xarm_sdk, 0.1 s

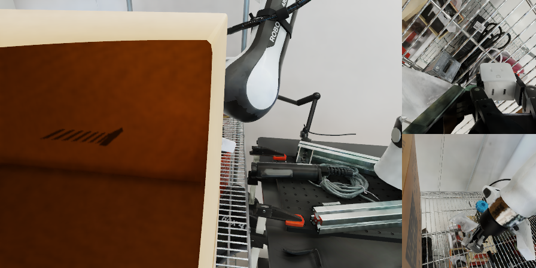R 521 235 92, -2 18 -98, -75 65 14, 38. Camera 402 604 482, 16 -88 -45, -98 -17 0
arm.set_servo_cartesian([521.4, 234.7, 91.9, 171.9, 6.9, -132.1])
arm.set_gripper_position(364)

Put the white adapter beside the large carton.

arm.set_servo_cartesian([511.0, 253.2, 74.5, 170.5, 7.7, -134.8])
arm.set_gripper_position(0)
